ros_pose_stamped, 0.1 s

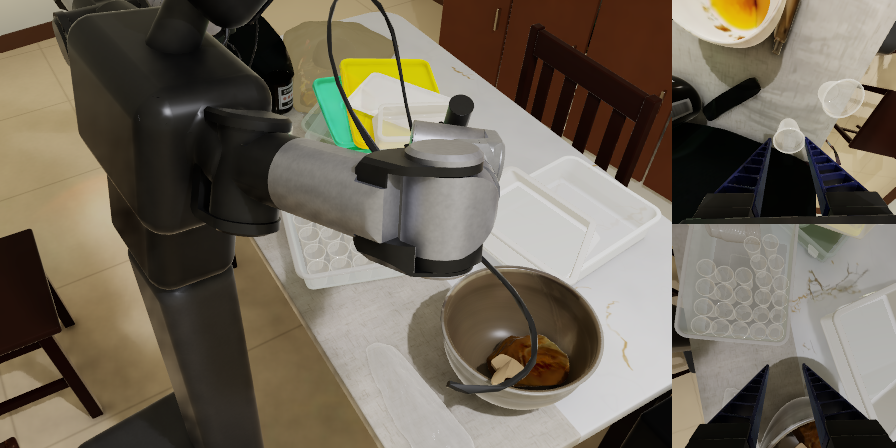R 327 -241 166, 23 37 -90, 95 -30 12, 49. L 270 484 44, 1 1 -100, -98 -17 -1, 49. Camera -289 -807 978, 42 58 -70, 81 -59 -1
right_pose: {position: {x: 0.3269, y: -0.2406, z: 0.1664}, orientation: {x: -0.779, y: -0.586, z: -0.208, w: 0.079}}
right_gripper: {position: 0.0489}
left_pose: {position: {x: 0.2701, y: 0.4836, z: 0.0439}, orientation: {x: -0.766, y: 0.643, z: 0.000, w: 0.005}}
left_gripper: {position: 0.0485}

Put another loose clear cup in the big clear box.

right_pose: {position: {x: 0.3270, y: -0.2407, z: 0.1665}, orientation: {x: -0.779, y: -0.586, z: -0.209, w: 0.078}}
right_gripper: {position: 0.0479}
left_pose: {position: {x: 0.2689, y: 0.4819, z: 0.0427}, orientation: {x: -0.766, y: 0.642, z: -0.001, w: 0.003}}
left_gripper: {position: 0.0430}
